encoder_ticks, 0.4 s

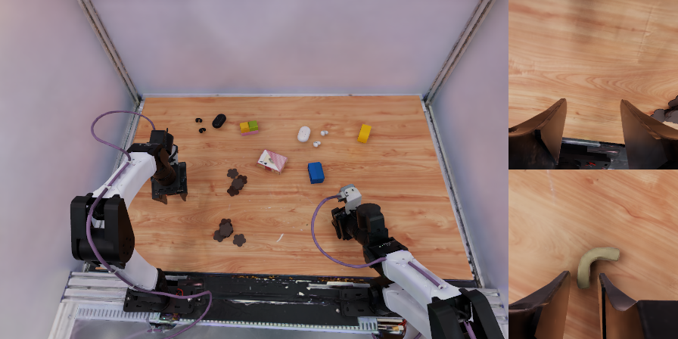R joints 17 55 8 11 -7 -5, 237 -218 28, 73 35 -59, 44 -90 1, 29. L joints -3 94 67 -53 -3 -13, 287 288 83, 16 3 -99, 17 -99 -1, 52. Camera -144 -19 973, 51 6 -86, 2 -100 -5
2240,2672,2136,2168,1964,1986,29,2011,3118,2807,1442,2017,1906,52

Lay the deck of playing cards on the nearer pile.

2271,2732,2294,2069,1952,1973,71,2011,3118,2807,1442,2017,1906,52
